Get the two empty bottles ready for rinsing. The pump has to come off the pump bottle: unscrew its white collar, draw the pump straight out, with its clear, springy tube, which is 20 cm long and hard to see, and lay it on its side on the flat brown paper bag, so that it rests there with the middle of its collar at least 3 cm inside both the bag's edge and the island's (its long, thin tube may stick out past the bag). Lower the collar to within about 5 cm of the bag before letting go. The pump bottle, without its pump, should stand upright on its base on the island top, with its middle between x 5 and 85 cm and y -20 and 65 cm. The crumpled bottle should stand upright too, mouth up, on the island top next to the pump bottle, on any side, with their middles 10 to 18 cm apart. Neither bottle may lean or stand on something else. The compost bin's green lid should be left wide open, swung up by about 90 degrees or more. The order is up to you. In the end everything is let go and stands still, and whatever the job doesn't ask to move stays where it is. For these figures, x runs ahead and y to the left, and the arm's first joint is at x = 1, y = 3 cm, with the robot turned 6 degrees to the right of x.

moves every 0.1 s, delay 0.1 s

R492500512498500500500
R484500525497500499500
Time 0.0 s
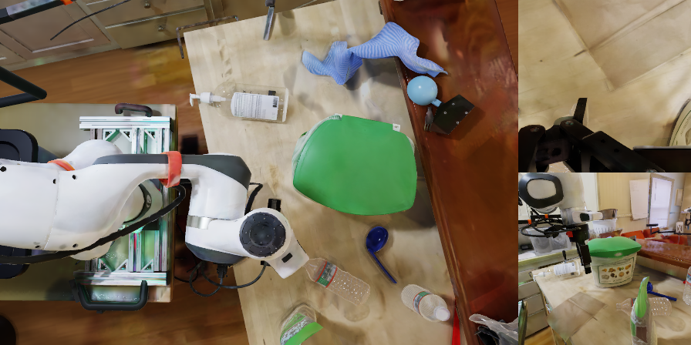C586 R508744236509599494512505599088e391639257

R476499536495500499500
R477497532496501499500
R476495534495501498493
R476494535495502497493
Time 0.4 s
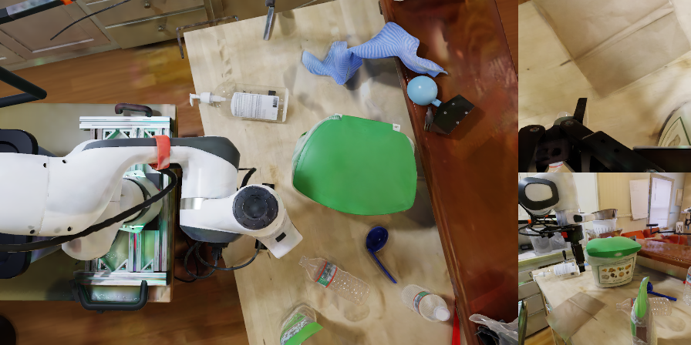C586 R505746244509599491511508599087e386641258

R475495540494502497495
R479496532496502498500
R480496535496502497500
R482497537497503497500
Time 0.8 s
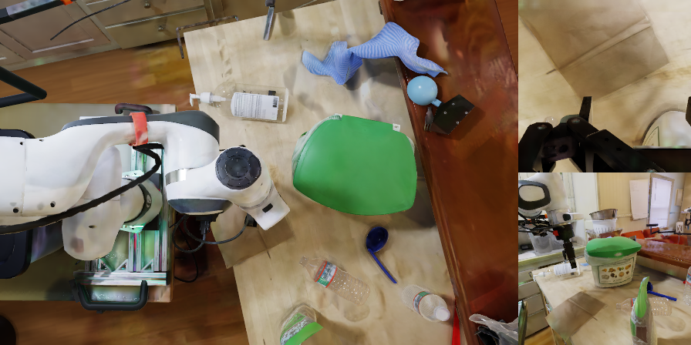C586 R500745255510598485511514598081e379643259

R481497543496503497500
R484498534497503497500
R484498536497503497494
R485498537497503496494
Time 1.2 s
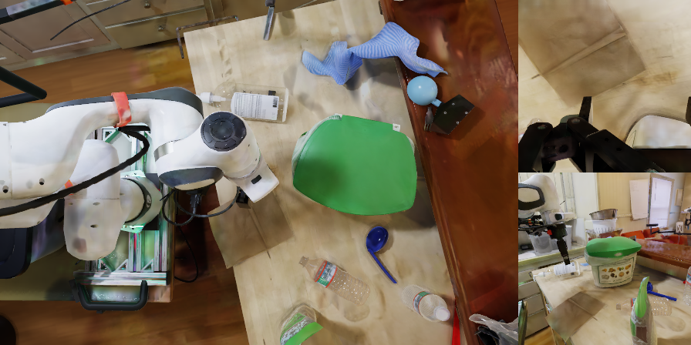C586 R496745266513597481512517598080e374646260

R484499543497503496495
R486499534497502497500
R485500535498502496500
R484500537498502496500
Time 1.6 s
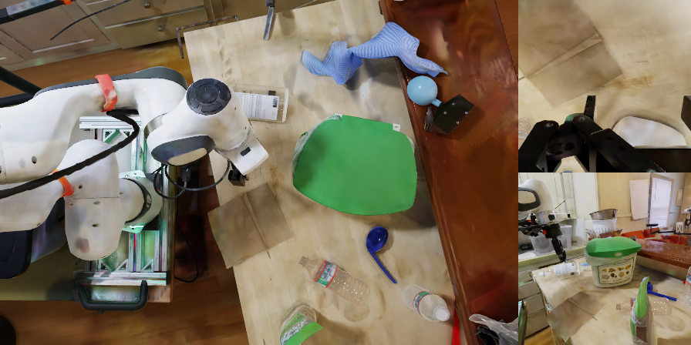C586 R493745277517596477514520597075e372647260

R482501542498502495500
R485500534498501495500
R483501534499501494491
R482502536500501493491
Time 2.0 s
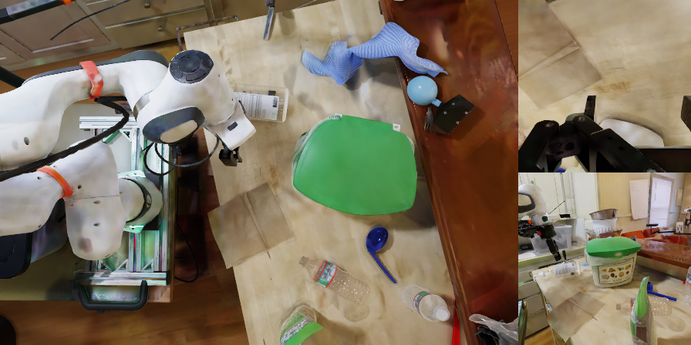C586 R489746288521594475514523596073e369648259

R480504540500500492494
R484504532500500493500
R482506532501499492495
R481508533502499491494
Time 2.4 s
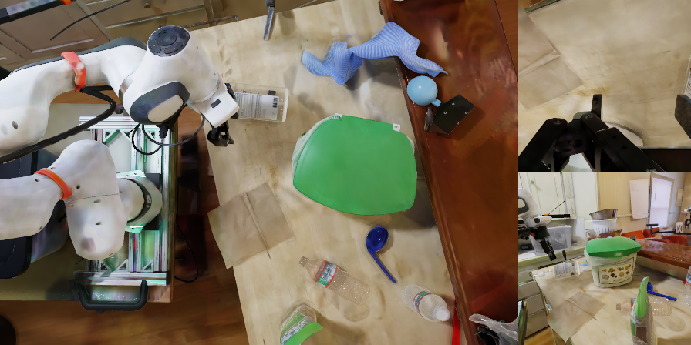C586 R483747298526593473514524596065e367650258

R477510536502498490495
R481508528502499492500
R480509528502498491495
R479510529503498491495
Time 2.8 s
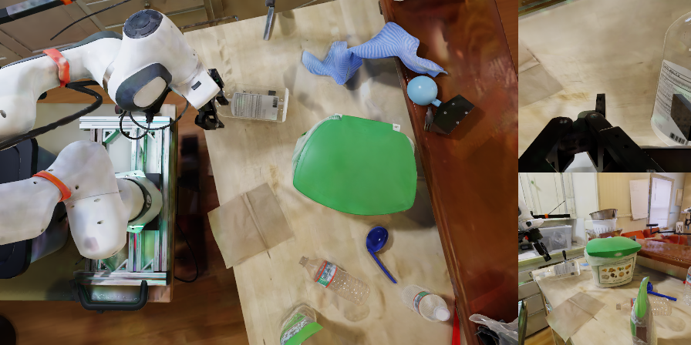C586 R477750307533591474513523596059e364652257

R476513534503497490500
R481510526503498492500
R479513525502498491500
R478516525502498491500
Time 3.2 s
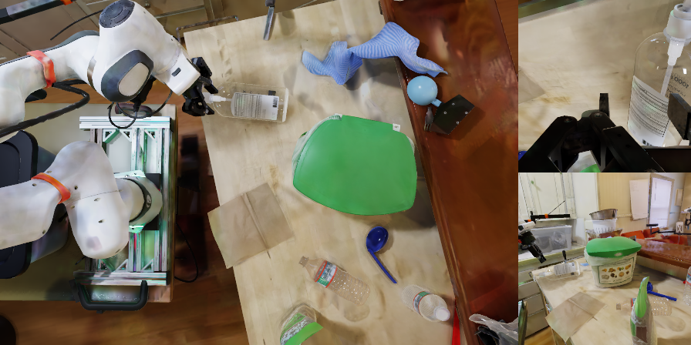C586 R471753316541588476512521597055e362653256

R475520526502498490500
R479517521502498492500
R481517518502498493494
R485516515502499494494
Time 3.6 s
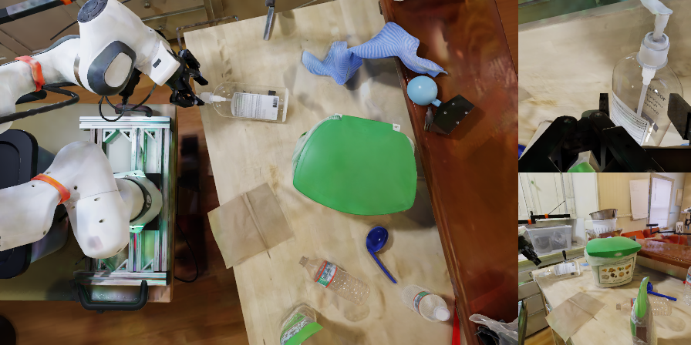C586 R464758323549584477511521597054e359655256

R486516514502499495500
R487515512501499496500
R490514511501500497500
R492512510
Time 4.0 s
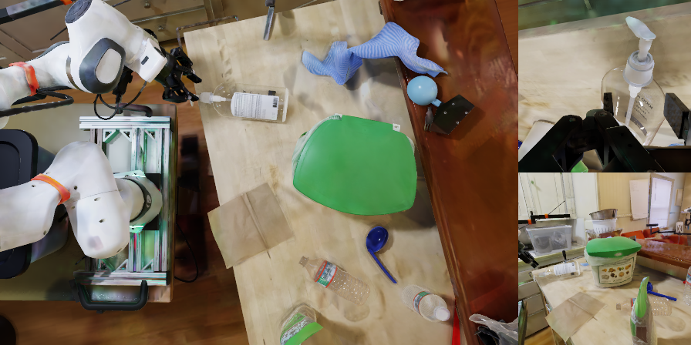C586 R460762326554581477510521597049e357657256

R494510510502500499500
R494509511
R494509511502500499500
R493509511e497503510
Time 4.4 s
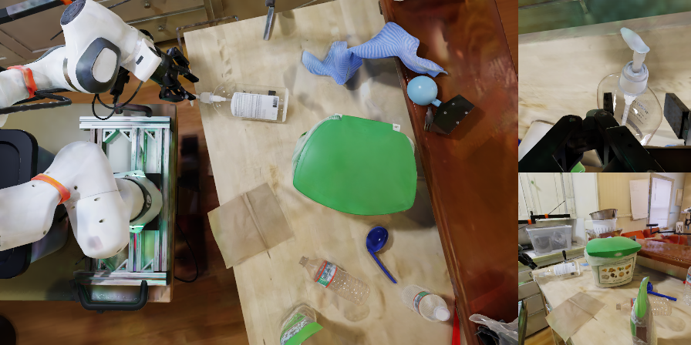C586 R458764327557579478509521597049e357658257

R495508510
R497506509
R500503507
R501502506
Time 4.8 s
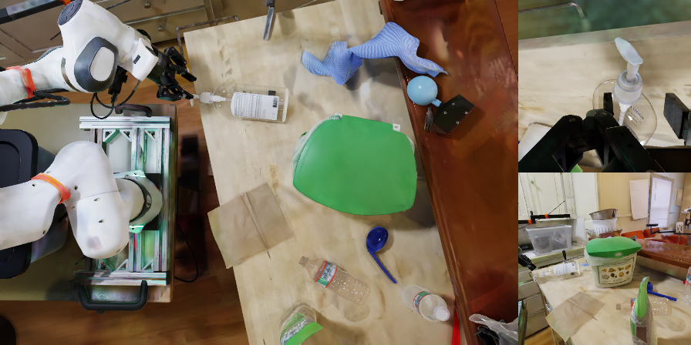C586 R456766328557579478509521597049e356658258

R500502506
R500502506
R500501505
R500501503
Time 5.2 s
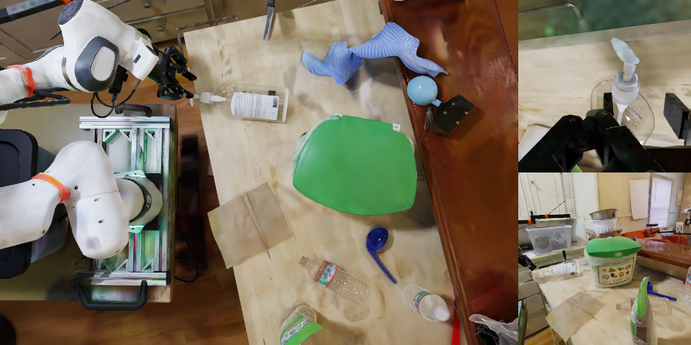C586 R456766329557579478509520598049e356658258

hold
hold
hold
hold
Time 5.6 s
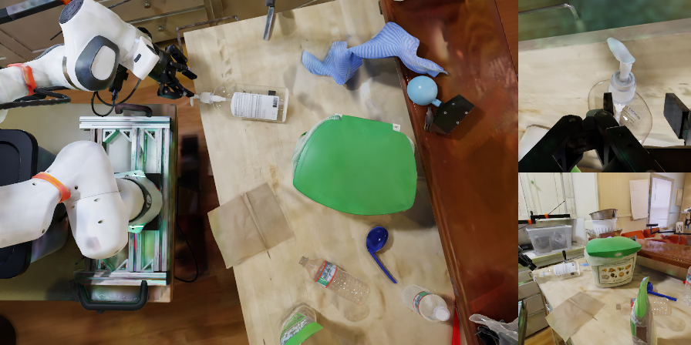C586 R456766330557579479510519598049e356658259

R505509496
R511517492
R517525488
R520530484
R518528485
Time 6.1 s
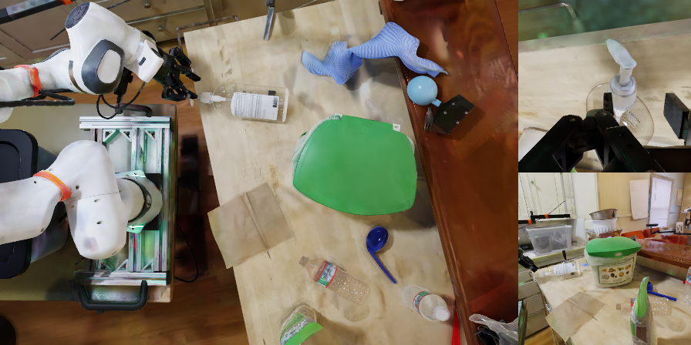C586 R459770329557579479510519598049e357658263

R515524486
R510518490
R507513492
R504508494
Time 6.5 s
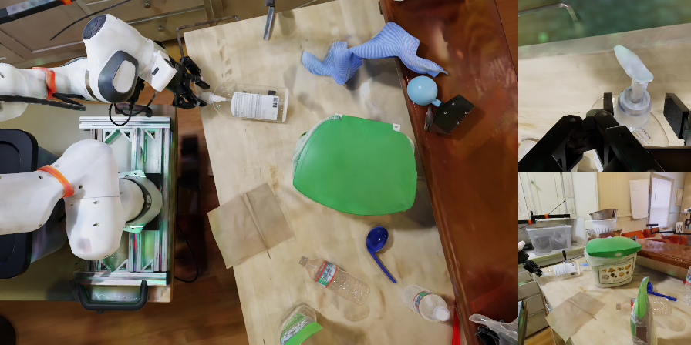C586 R464776326556580479510518598049e359657270

R503504495
R502502495499499499460
R502501495499499499460
R502501495498499499460
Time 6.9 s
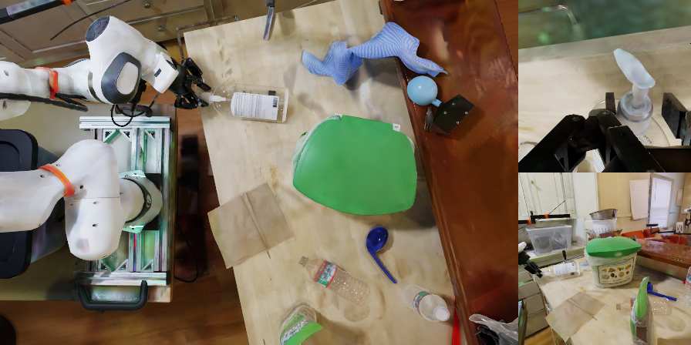C586 R464778326556580479511518598040e360657272

R502501495498499499464
R502501495498499499470
R502501496499499499470
R501501497499499500470
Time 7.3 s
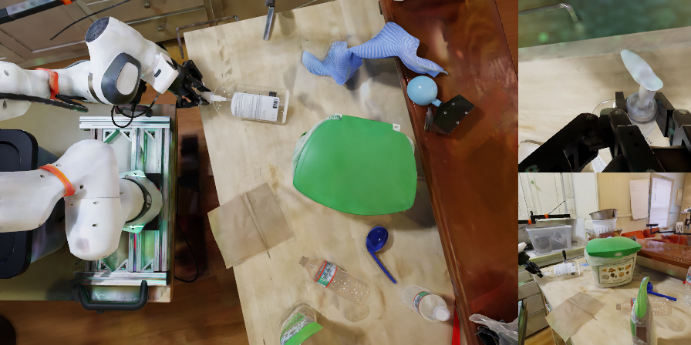C586 R465778325557580479510519598030e360657272

R500501498
hold
hold
hold
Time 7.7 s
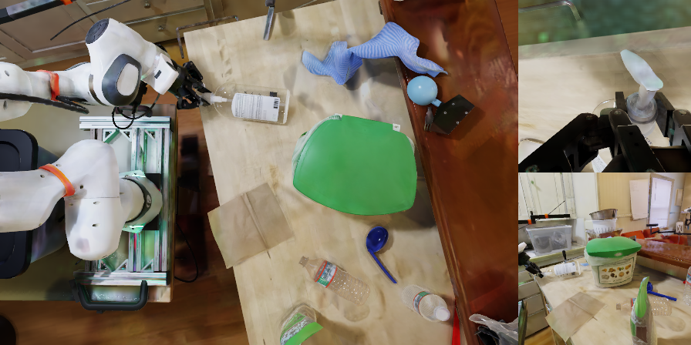C586 R465778324557579479509520598030e361656271

R499494500
R499487500
R506465498502503507490
R512444496503504514490
R515432495504504521490
R515429498505504525490
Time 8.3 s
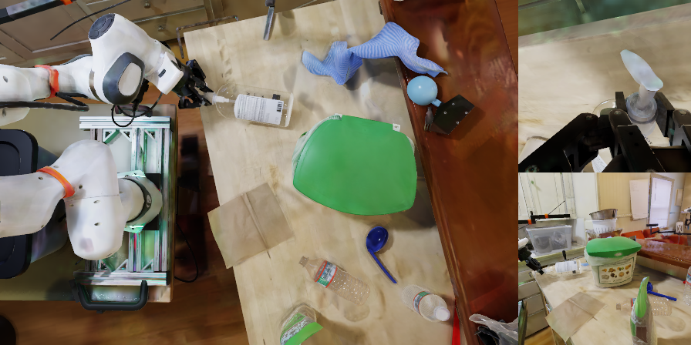C586 R468770323551583478512518598030e363654267

R512434501505502528490
R507440505506501529490
R503446509507499531490
R501450512507499532490
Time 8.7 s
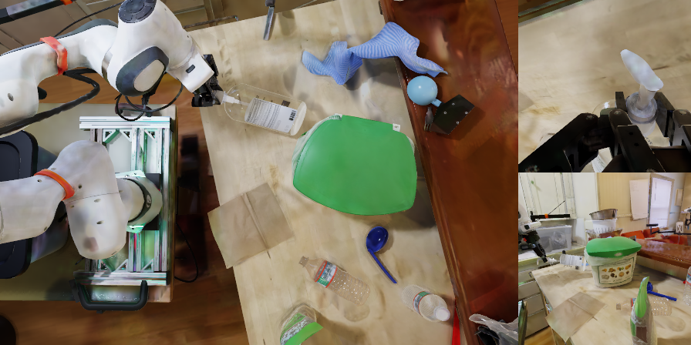C586 R474752319529594479514517597030e370648260

R501453515508498532490
R502455517508498532490
R503457519509497533490
R503457520509496533490
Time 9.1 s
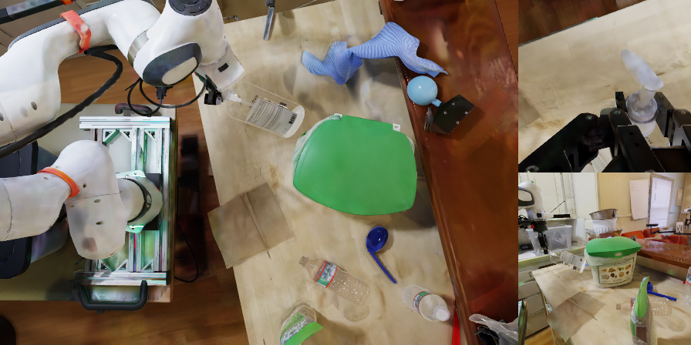C586 R477741318502599483512516598030e383642261

R504458522510496533490
R504459524510496533490
R504461526510496533490
R505462527510496532490
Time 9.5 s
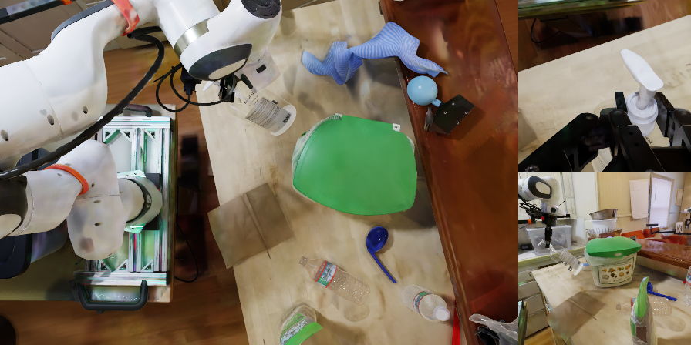C586 R479733319473596488508515599030e401638263

R506464528511496532490
R507465528511497532490
R507468527511497531490
R507470526511497528490
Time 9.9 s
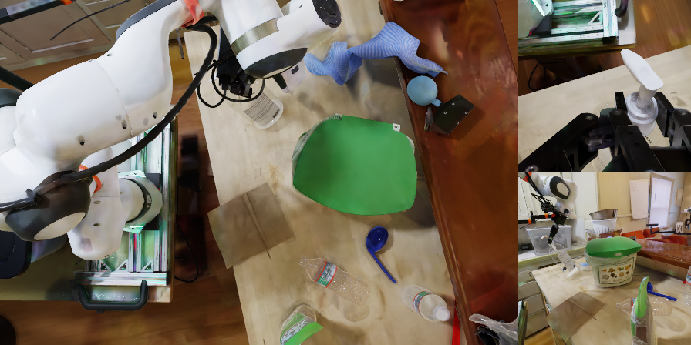C586 R482729323447585493505511599030e422638265

R506472524510497524490
R502473521509496517490
R501474519509496514490
R499473519509497514490
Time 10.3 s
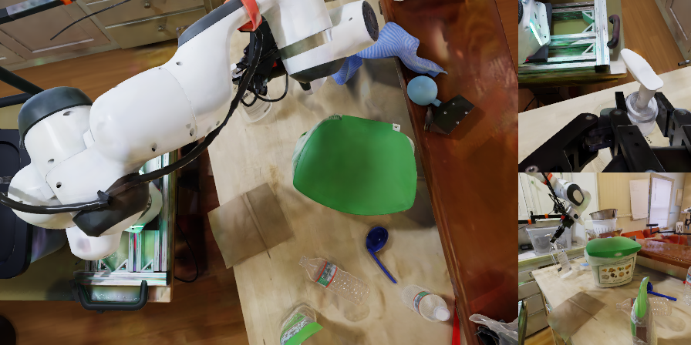C586 R486729326431572496503508600030e440643267

R499472518509497514490
R501473518509498515490
R500474516508498513490
R499475514507498509490
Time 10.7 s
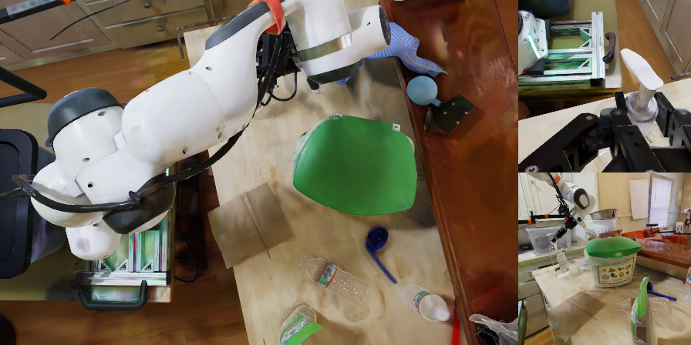C586 R487728328423564498502506600030e448646267

R497474512506498506490
R495472512506498504490
R493471511505498503490
R492471511505498502490
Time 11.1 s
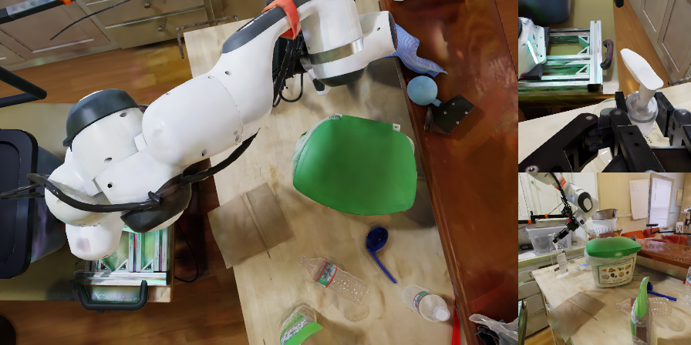C586 R488728329420560499502504600030e452649267

R493476509504498501490
R494485505503499500490
R495493502
R497498499
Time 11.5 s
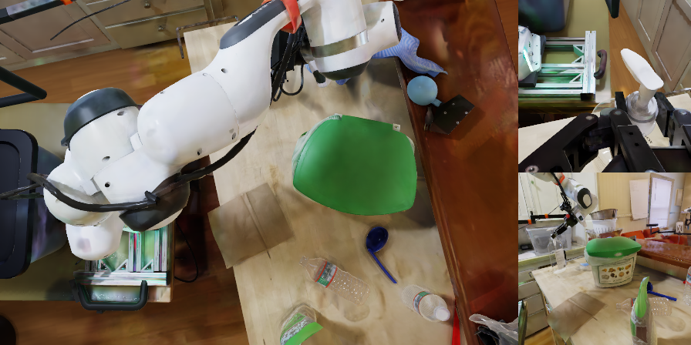C586 R487722332419559500500500600030e452649268

R498502497
R499503497
R499504497
R499503498
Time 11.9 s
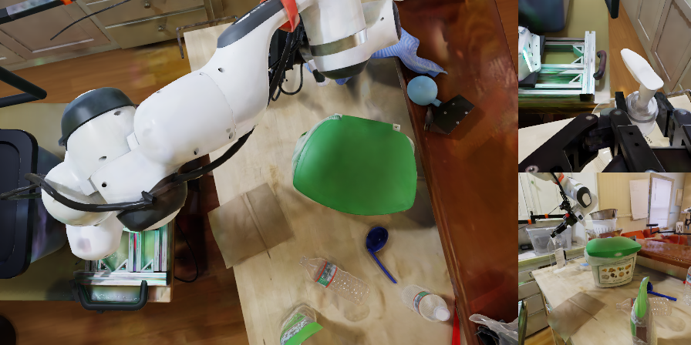C586 R487721331419559500500500600030e451648268

R498502499
hold
hold
hold
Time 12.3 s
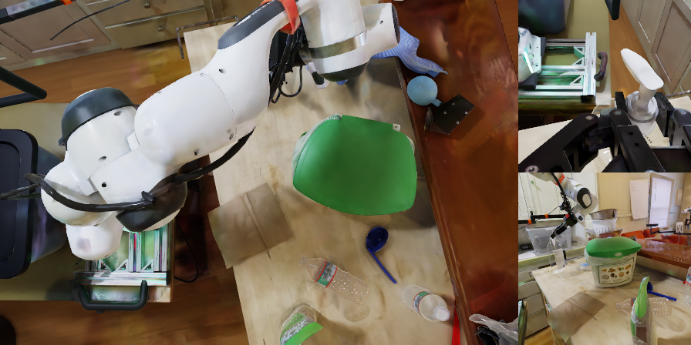C586 R486722331419558500500500600030e451648268

hold
R501501501
R502502501
R502502502
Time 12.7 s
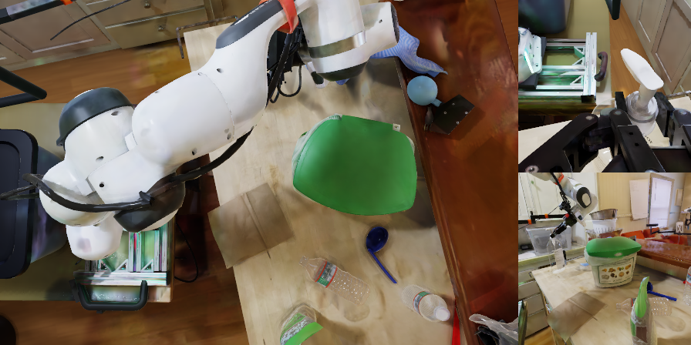C586 R486721331419558500500500600030e450648268

R502502502
R502502502
R501502501
hold
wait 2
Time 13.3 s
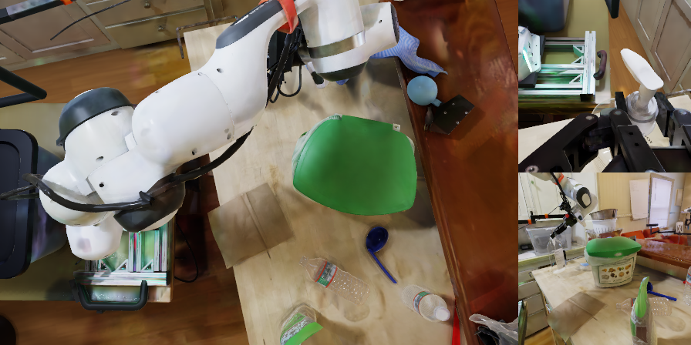C586 R486722331419559501501500600030e450648268

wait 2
R501508500
R501517500
R500521500
R500523499
R501519499
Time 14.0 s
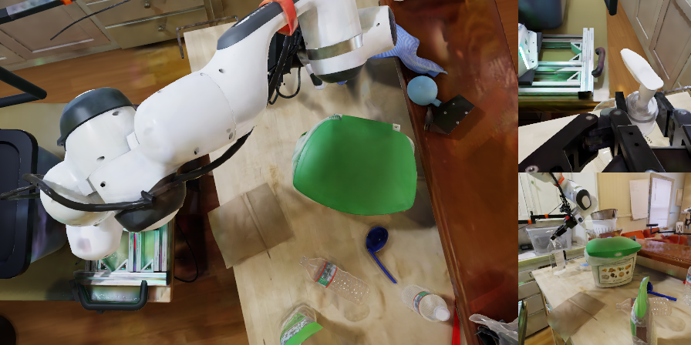C586 R486725331419559502501499600030e451648268

R501515498
R502510498
R502507498
R502505497499498499540
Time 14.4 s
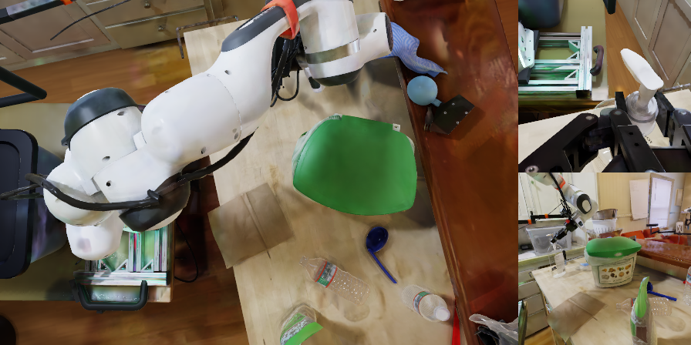C586 R486729332419558502502499600030e452649268

R502504497499498499540
R502503497499498499540
R502503497499498499532
R502503497498498499522
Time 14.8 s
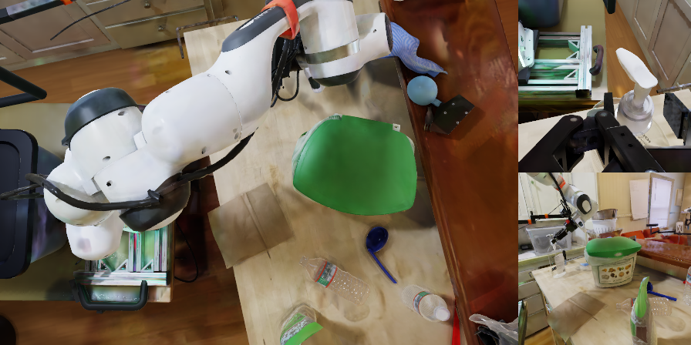C586 R486730332419558502502499600053e452649268

R502503497498498499513
R502503497
R502502499
R502501500
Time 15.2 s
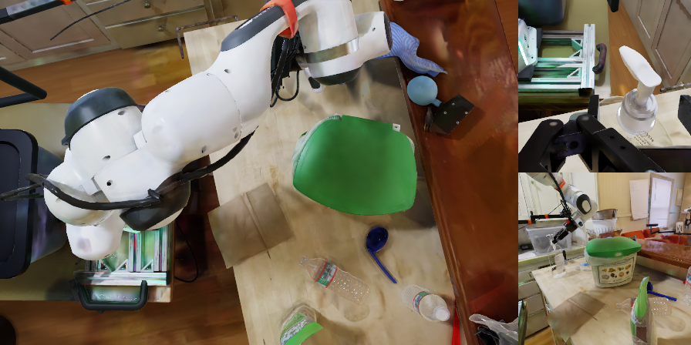C586 R486730331419559500501500600070e452649268

R502500500
R502499501
R502499501
R501499501
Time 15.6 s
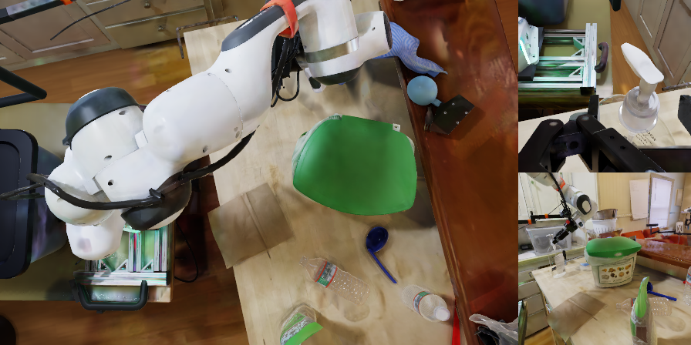C586 R486731331419559500500500600070e452649268

hold
R501499500501499493500
R503498499502497485500
R504496498504496478500
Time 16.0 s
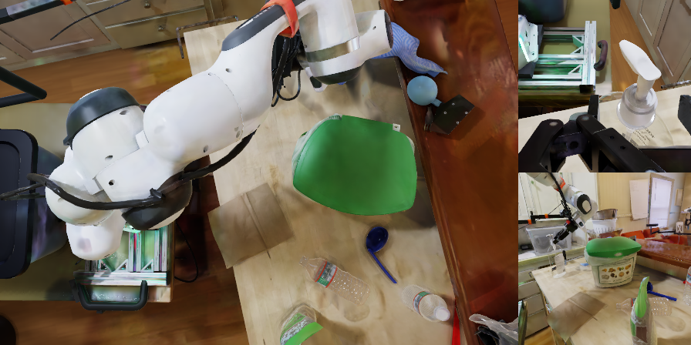C586 R487731331421561500500500600070e451649268

R502492495504495474500
R498490492504494472500
R495491490503494471500
R493493489503494471500
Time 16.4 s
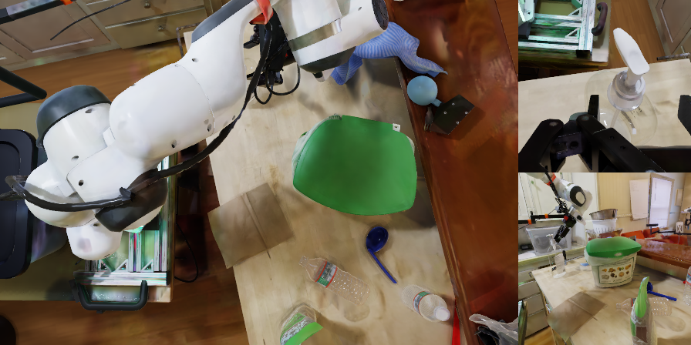C586 R491729333436577500494496600070e442644268

R492495488503494471500
R491497487503494471500
R491498487502494471500
R491501486502494472500
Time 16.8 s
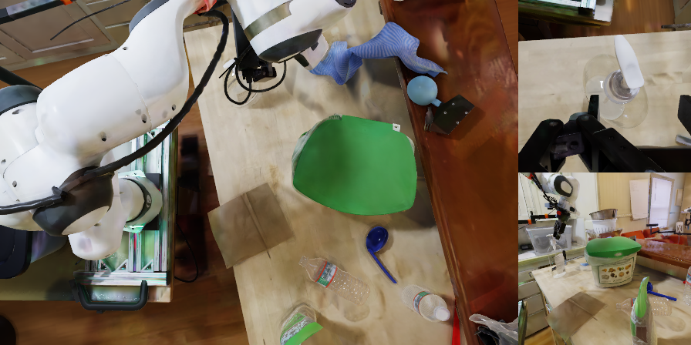C586 R492726334460592500486494599070e424639266

R491504486501494472500
R492509486501495476500
R492512485500496481500
R494515485500497485500
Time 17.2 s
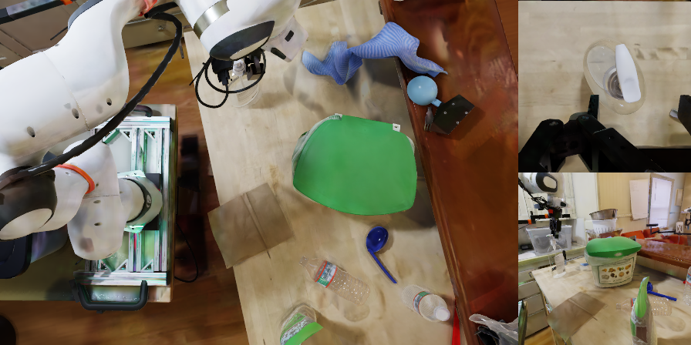C586 R491725334483599500479496598070e407637265

R496516486500497487500
R497517487500497488500
R497514488500498491500
R497510489499499494500
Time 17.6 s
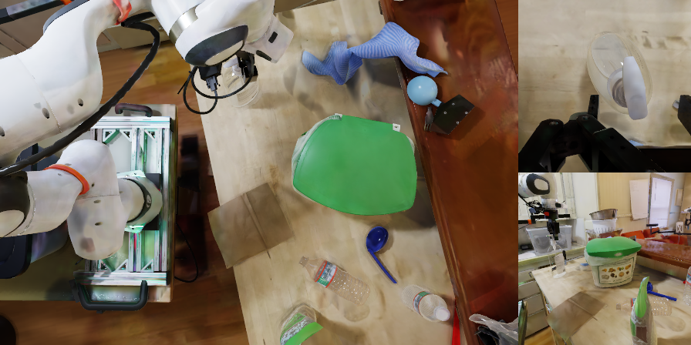C586 R490728334495600500475498597070e399638263

R498507489499500496500
R499505490500500497500
R499505491
R499505491
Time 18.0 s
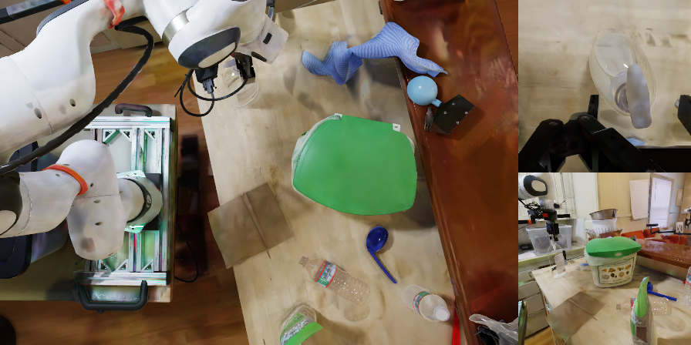C586 R490729333498600500474499597070e396638263

R498504492
R499502494
R500500496
hold
